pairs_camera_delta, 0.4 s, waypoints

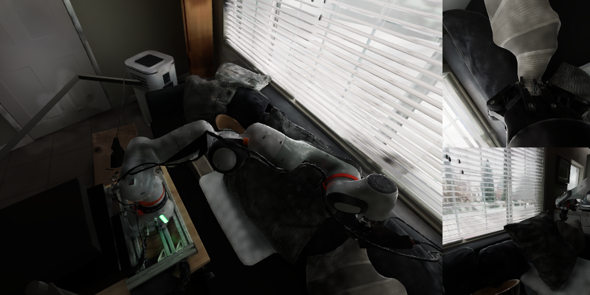R 537 352 798, 26 74 63, -96 10 27, 25. Camera 1257, 0 -68 -73

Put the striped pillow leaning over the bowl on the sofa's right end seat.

position x=+3 y=+2 z=+18 rotation rx=-4.1 ry=-2.6 rz=+1.9 grip=-25
